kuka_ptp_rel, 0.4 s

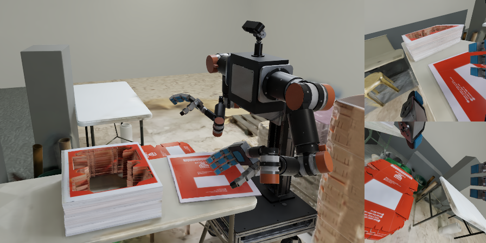R joints 87 -86 30 68 -97 -130 -30, 284 -479 135, 79 0 -61, 1 100 2, 142, tips -102 -34 149, -164 -201 127, -135 -219 125, -105 -237 123. L joints -97 -55 -118 91 -100 -121 -39, 410 456 133, 86 12 -49, 16 -99 4, 144, tips -104 36 147, -157 205 127, -127 222 126, -94 234 127. Camera 1035 1614 867, -32 -88 -34, -94 34 0

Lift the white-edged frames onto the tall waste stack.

L: PTP_REL {A1 -13.69, A2 -13.19, A3 10.47, A4 -12.30, A5 16.86, A6 17.72, A7 -30.20}
L: GRIP(143.8)
